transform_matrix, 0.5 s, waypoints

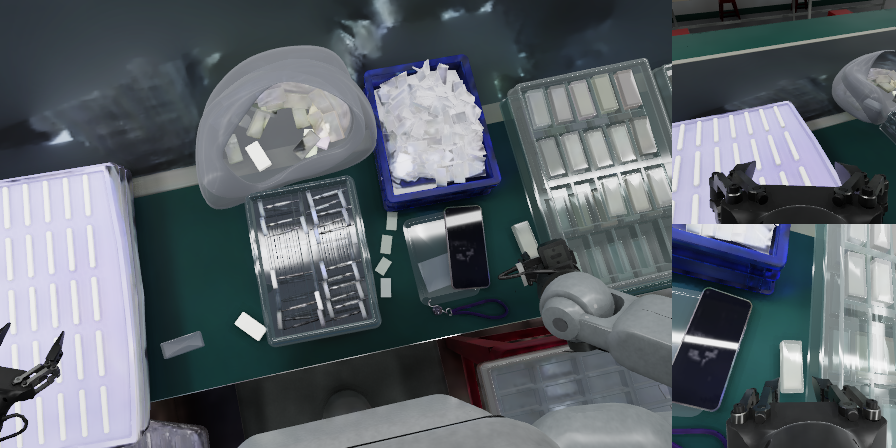R 264 -412 90, 37 -20 -91, 13 -96 26, 39. L 300 462 234, 77 -28 -57, -36 -93 -1, 89. Camera 171 -5 1231, 19 -4 -98, -21 -98 0
right matrix: 0.921 0.126 0.368 0.264 0.211 -0.957 -0.198 -0.412 0.327 0.260 -0.908 0.090; gripper: 0.039
left matrix: 0.533 -0.355 0.768 0.300 -0.213 -0.935 -0.285 0.462 0.819 -0.011 -0.574 0.234; gripper: 0.089

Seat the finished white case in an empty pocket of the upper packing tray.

right matrix: 0.973 0.121 0.197 0.287 0.158 -0.970 -0.184 -0.420 0.169 0.210 -0.963 0.043; gripper: 0.040
